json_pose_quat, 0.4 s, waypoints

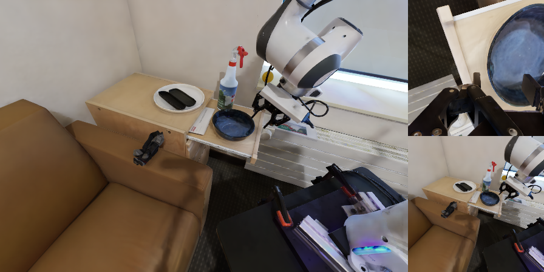R 441 27 97, 28 16 -95, 80 50 32, 55. Camera 66 415 488, 65 -28 -71, -34 -94 6
{"arm": {"position": [0.441, 0.027, 0.097], "rotation": [0.082, 0.480, 0.862, 0.141], "gripper": 0.055}}

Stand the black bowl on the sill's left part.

{"arm": {"position": [0.434, 0.025, 0.088], "rotation": [0.083, 0.488, 0.857, 0.144]}}
